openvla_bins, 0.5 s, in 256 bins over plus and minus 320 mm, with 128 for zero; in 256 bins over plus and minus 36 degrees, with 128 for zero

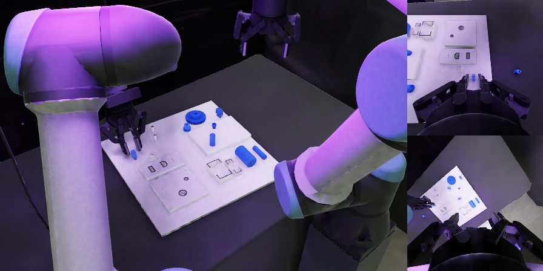R 141 -193 1013, -2 75 66, 100 6 -4, 85. L -196 30 1180, 26 93 26, -85 35 -40, 26. Camera 835, 0 -76 -65

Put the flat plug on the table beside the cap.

128 128 128 128 128 128 255 128 128 128 128 128 128 0
